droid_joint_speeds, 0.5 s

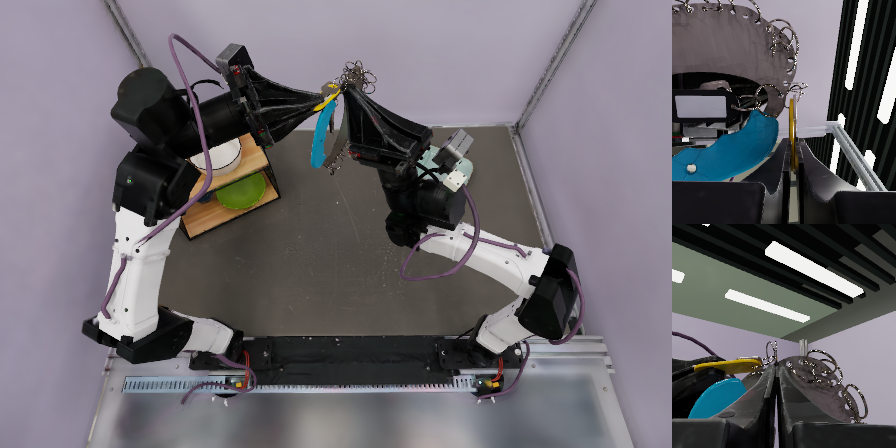R joints 55 87 78 79 -1 -1, 220 1 619, 20 29 94, 81 -58 1, 2. L joints -26 79 121 -29 43 -103, 201 56 629, 35 -92 15, 4 17 98, 4. Camera -165 16 960, 49 3 -87, 0 -100 -3

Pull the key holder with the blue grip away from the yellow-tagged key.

[-0.01, 0.00, 0.00, 0.00, 0.00, 0.00, 1.00, -0.01, 0.00, 0.00, 0.00, -0.01, 0.00, 1.00]
